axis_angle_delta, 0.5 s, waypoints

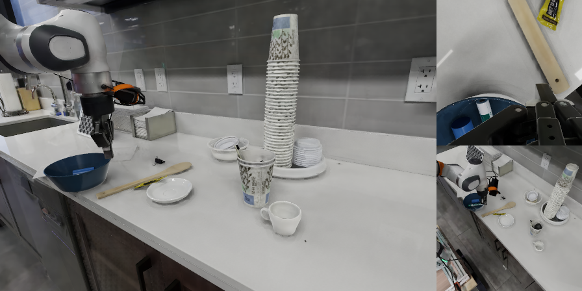R 453 60 106, 1 1 -100, -68 -74 -2, 0. Camera 143 -568 332, 75 58 -33, 60 -80 -5

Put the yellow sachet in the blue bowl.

position: 1.5 -2.0 0.6; rotation: -0.69 -0.48 -0.55 4.1; gripper: 3.8
